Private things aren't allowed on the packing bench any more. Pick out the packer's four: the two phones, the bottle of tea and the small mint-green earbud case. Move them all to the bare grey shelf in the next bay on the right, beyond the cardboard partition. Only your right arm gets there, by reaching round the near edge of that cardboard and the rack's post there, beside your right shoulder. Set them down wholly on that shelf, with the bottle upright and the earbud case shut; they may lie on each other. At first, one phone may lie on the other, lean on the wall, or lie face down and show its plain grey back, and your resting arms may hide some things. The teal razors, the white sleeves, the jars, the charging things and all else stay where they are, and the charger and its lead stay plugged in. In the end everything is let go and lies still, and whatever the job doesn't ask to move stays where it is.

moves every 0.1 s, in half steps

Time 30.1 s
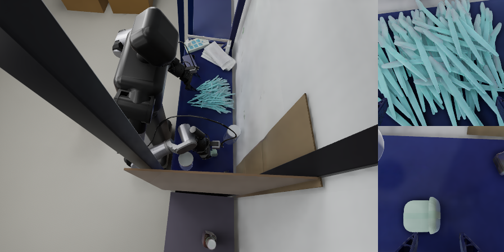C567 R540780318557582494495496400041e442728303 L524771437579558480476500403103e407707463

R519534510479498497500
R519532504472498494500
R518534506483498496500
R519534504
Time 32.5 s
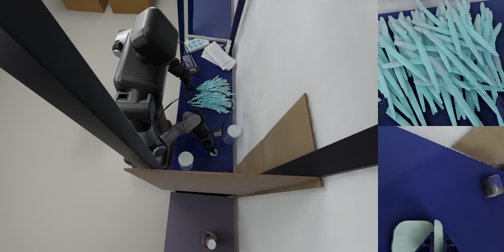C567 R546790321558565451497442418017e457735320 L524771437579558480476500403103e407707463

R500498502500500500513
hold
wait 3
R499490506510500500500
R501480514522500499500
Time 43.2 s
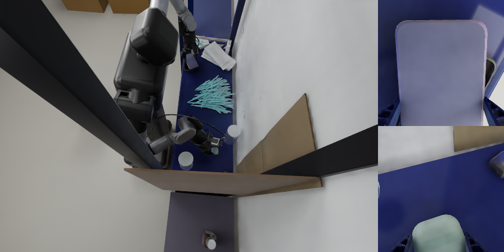C567 R546778322568569477465503406049e441730309 L510784501508596473407498464077e475657511

R487390472504502466490 L555460411484510500490
R463408464502502465490 L563462393482512500490
R448418461501500461490 L563462386482512500490
R423440463502498467490 L562462379481512498490
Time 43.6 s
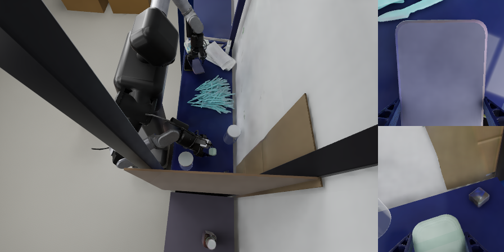C567 R537760315584549478467514407049e420720305 L521777480504592461404493472077e478660511

R414450465503498470490e351402529 L556466380484512500490
R407464471503496479490e366392548 L549470375487514499490
R401472472503494487490 L546472374489516498490
R390482479503492497490 L535470370491516498490
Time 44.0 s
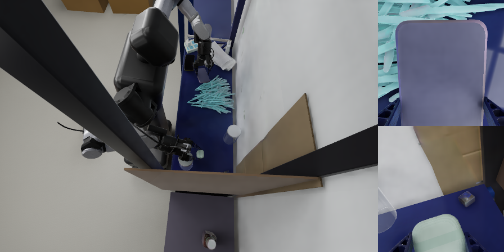C567 R518752310591537483474521406049e394698314 L530772456500589454402490481077e484669510

R382490481503492503490 L531468371495516497490
R377496482505494511490 L518470368497518497490
R370506481504496518490 L512472368499520496490
R370518481503496522490 L500476369501522496490
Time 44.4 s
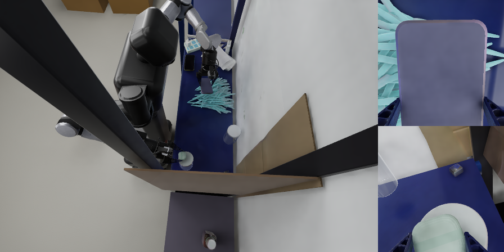C567 R493752308589545490477523405049e383675329 L534767429496589454401492493077e495680504

R371532477504496524490 L493480368501522494490
R376540470503498522490 L481488369502526489490
R380546463503500522490e500460500 L475494370501528487490
R392548443503502520490e502480475 L468504372501534487490
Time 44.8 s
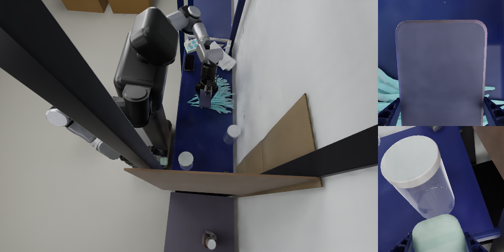C567 R468761301580559492475522406049e383664333 L530765403494590456401499512077e508691490

R403550430500502516490 L467514376503538485490
R427548410497504513490 L473530395503540487490
R445544400498504511490 L480544414505540488490
R471538386496506507490 L494566432512544491490
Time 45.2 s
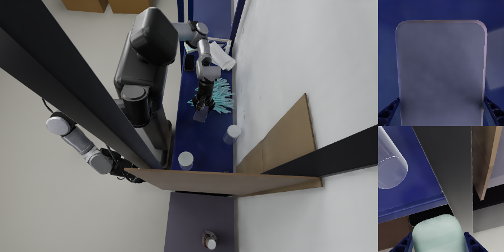C567 R453771283574567489470518406049e384667323 L525773382490592462409508541077e517700470

R485536374493506506490 L499578434515552492490
R504530370493506506490e526532412 L507580445519548495490
R512526370495508505490e534528408 L507574451524544498490
R528524374493508506490 L506562466518530500490e508496395
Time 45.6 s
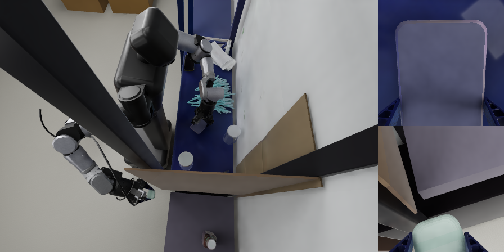C567 R453778257570570483464513408049e389673306 L525788370482596479429502571077e521704446

R538522374493508504490 L505554478510520500490e499498428
R553516376493508504490 L507540494504510499490
R556516380495510503490 L501526496
R565514384495510503490 L500514500500498502524
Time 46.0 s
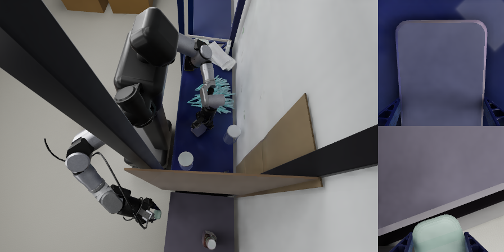C567 R463781231566571475457507410049e401680290 L526795368481597483434501575079e521704438

R567516385495510505490 L496506499500500502524
R575518392495512505490 L498500500500500500520
R576522396495514505490
R570532415497514505490
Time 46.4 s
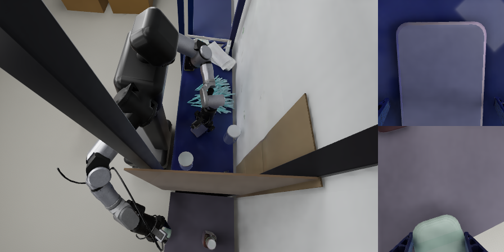C567 R477786209560573467449503414049e418686277 L526796368481597483434500575100e520704438

R563538429497514505490
R545542456499512502490
R537536473498508500490 Le505490497
R518532490 Le505490497
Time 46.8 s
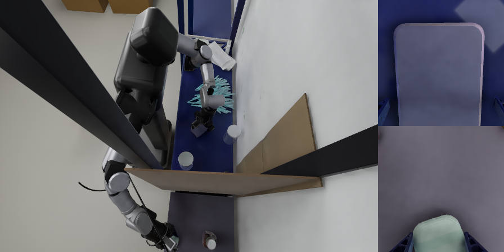C567 R485794201555574461442500418049e431694274 L525796368481597483434500575100e521704438

R510526498
R502514501500500500524
R505504503502500500524
R505500503502500500520
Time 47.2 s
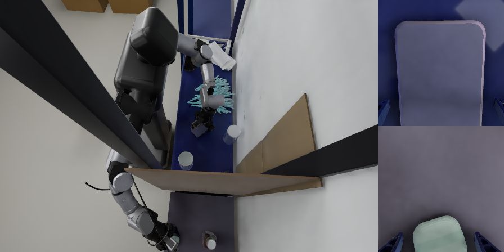C567 R485796200555574461442500419070e434697275 L525796368481597483434500575100e521704438

R505500503
R505500503
R504498501
hold
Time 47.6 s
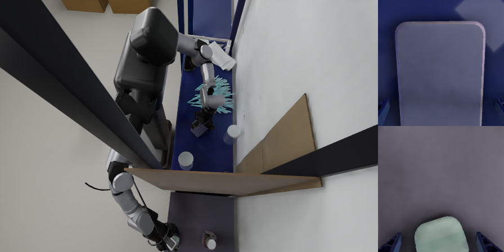C567 R486796201555574461442501419072e434696275 L525796368481597483434500575100e521703438

hold
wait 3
R496480501 L502476500
R494458499500498498500 L502450500
R485444506500494498500 L509436510494498501500
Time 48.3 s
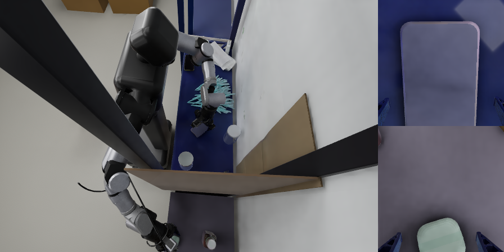C567 R485791201556574462443501418072e430692274 L526789369481597482433500574100e523700441

R479442515502490500500 L512436524489496505500
R464458521500482500500 L520442559482490510500
R455476525500474500500 L520446584475486516500
R431502539496468499532 L520454612477480518500
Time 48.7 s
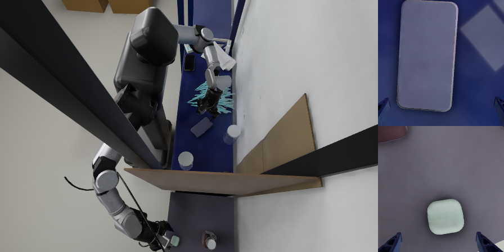C567 R478784207562573472458501409078e421687276 L530777383475591468427504568100e522696463

R421514548487464499532 L513456616479478517500
R413528566483466498519 L507470626483478514500
R423528574479466497500 L504480629484478512500
R431532590475468500500 L496494632490476509500
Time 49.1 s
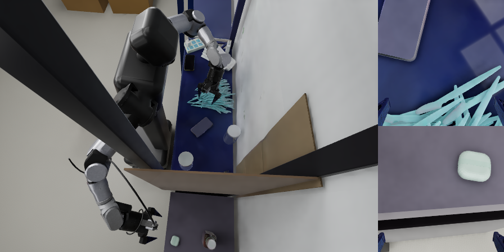C567 R461790221569570480484487402103e410693287 L531771409472583452417504555100e510690488

R441530598473472500500 L493504633495474505500
R454522608472474505500 L484508631501476506500
R461518612471478509500 L482508634505476503500
R475510619472480511500 L480504634511478502500
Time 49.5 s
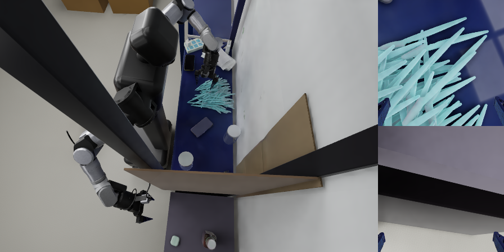C567 R451795244569569478505466406103e396694305 L529772437479583449408501540100e495680503

R482508622472482513500 L475502636515478503500
R493502625473482517500e455462587 L474498632516480500500
R499498626476484520500e463456577 L470502634521480501500
R507494632482484521500 L468504633521482501500
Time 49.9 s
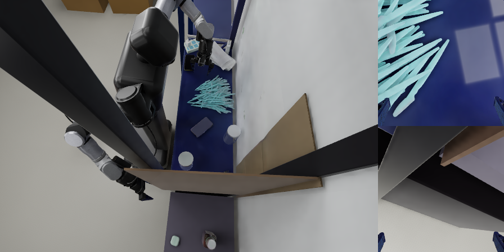C567 R449796269562574473523450416103e387687322 L524772465486589458403497525100e485667509

R512490631482484521500 L465506632520484499500
R520486629486484520500 L460506635518484500500
R528482627492484518500 L456504634516486500500
R541480622500478516500 L451510633516486498500
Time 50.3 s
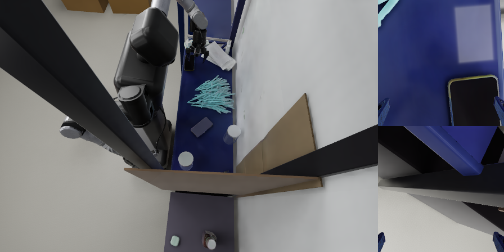C567 R454793294553580473541447425103e385680326 L517773492492594467401496515100e479656510

R551478621508476515500 L450512629516486496500
R566478614517474510500 L453524604514488497500
R578476611525474509500 L459532580510490498500
R584476603530474503500 L470550540503494497500
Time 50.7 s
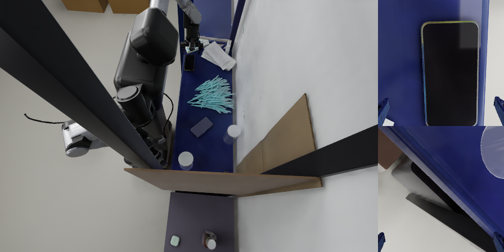C567 R466789317549587493558461428103e390681306 L509778510497597474400499507100e476655511

R590476604533476498500 L480566519
R592476593532480497500 L485564499
R595476590532484495500 L493554496
R601476581527488494500 L497528495
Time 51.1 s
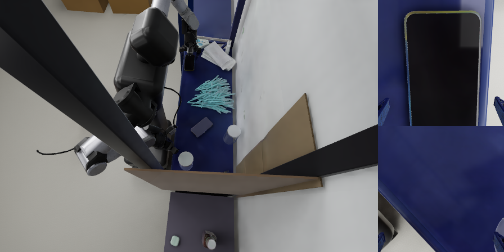C567 R485785336550585519566477429103e405692291 L507789510497597474400499506100e476663512

R608474575525490494500 L500508498
R612476572526494496500
R611478570526498498500
R601488573526502498500
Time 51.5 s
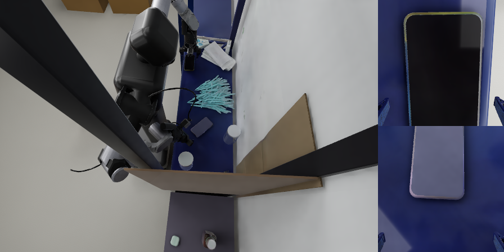C567 R506781352550578537568491427103e423708287 L507790510498597474400499506100e476664512

R593498572524504498500
R570524562517504502500
R557540548509502502500
R535546535
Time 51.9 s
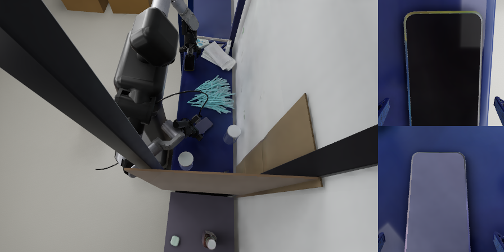C567 R520785363551574544566499425103e435720293 L507790511498597475400499506100e476664512

R526540525
R511524510
R505506503
hold
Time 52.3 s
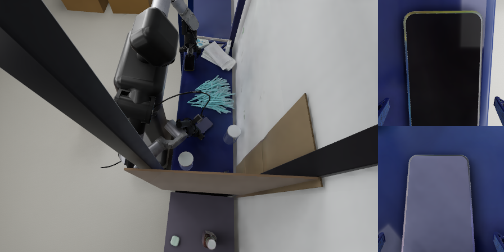C567 R522789365551574544566499425103e438723296 L507790511498597475400499506100e476664512

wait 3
R511512512500500502500 L499512496500500498500
R522522522 L496524493
R519526520 L496526493
R516526515 L497522497
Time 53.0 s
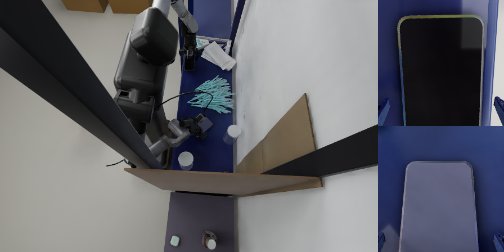C567 R526793369550575544566500425103e442726299 L506794509498597474400500506100e476667512

R513522511 L500520498
R511518510 L501518498
R505510505500502500460 L502510500500500500460
R502502501500502500460 L504502501500500498460
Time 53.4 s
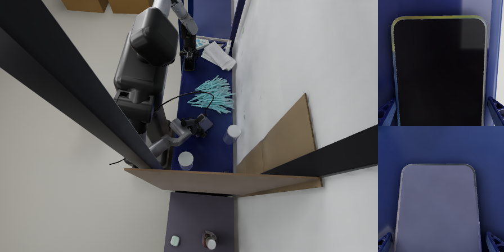C567 R528796370550574544566500425084e443727301 L506797509498597474400500506084e476670512

R500500500502500500460 L504498501500500498460
R500502498500500500460 L502500501500500500460
R500502498500500500460 L502500501500500500460
R498500499500500500460 L502498501500500500460
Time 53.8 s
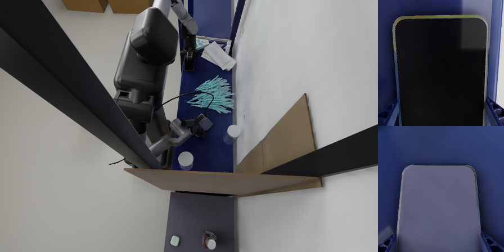C567 R528796370551574544566500425078e443727301 L506797509498596474400500506081e476670512

R498500499
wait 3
R500478500 L501476496
R502454501 L502454491
R497438497504506501490 L510448471499500502490
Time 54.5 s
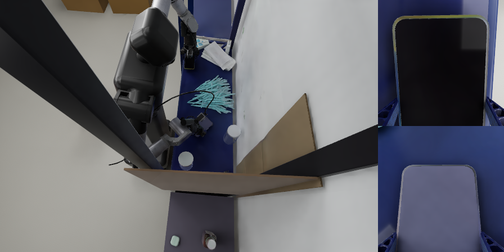C567 R527791370550575544565501424078e442726300 L507791508498597474400500506081e477665512

R487438487507512503490 L513452452495500503490
R454452464512522509490 L529458421487504505490
R434460446518530514490 L538464401484506510490
R413476434517536519490 L550464381483508508490
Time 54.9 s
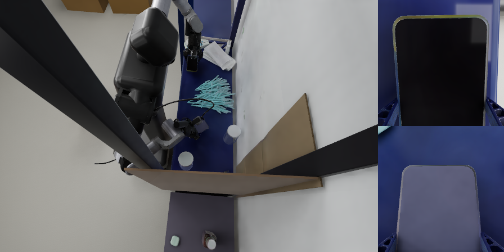C567 R516783361551575541550513414078e429719295 L512782491492594466400494508081e479662511

R402484435517538519490 L548464373483508506490
R397494430512536518490 L541464371485508506490
R401500421510534514490 L537462370487508505490
R403500418507526511490 L531460369488510503490
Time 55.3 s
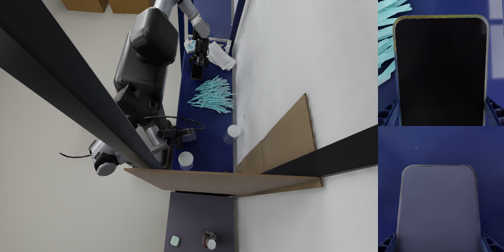C567 R495782345552578535525526407078e408699292 L520775466486590458401491513081e485666509

R398500415502520510490 L528462368490510502490
R398498417500516508490e454370488 L520464368494510501490
R398500417499514506490e476374487 L518464366496510499490
R400500415499510504490 L511470366497512497490e549548472
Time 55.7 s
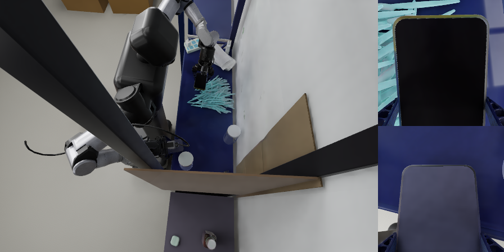C567 R475781329552580531514528405078e401674288 L525768440483588456402490518081e494672505

R400500415501508504490 L507478365499512496490e555556462
R401500412499506504490 L504484361499514494490
R402502408499504504490 L502488362501516494490
R407502403499504506490 L495498366504520493490
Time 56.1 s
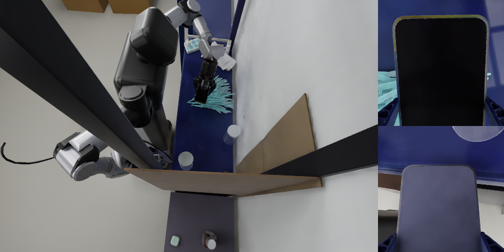C567 R456781310552580529509528405078e409657281 L526766412482590459404493527081e507684493

R408502398497504507490 L495502366504522491490
R423500391497502507490 L496514371505526488490
R432502385497500507490 L500526377507530488490
R452502376495500503490 L501548393507534488490
